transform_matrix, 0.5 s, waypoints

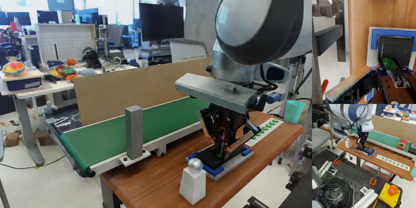R 470 79 34, 1 0 -100, 100 9 1, 16. Camera 251 422 295, 75 -55 -37, -59 -81 2
matrix: -0.094 0.996 0.008 0.470 0.996 0.094 -0.003 0.079 -0.004 0.007 -1.000 0.034; gripper: 0.016

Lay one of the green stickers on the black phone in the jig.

matrix: -0.035 0.999 -0.003 0.477 0.999 0.035 -0.001 0.088 -0.001 -0.003 -1.000 0.039; gripper: 0.005
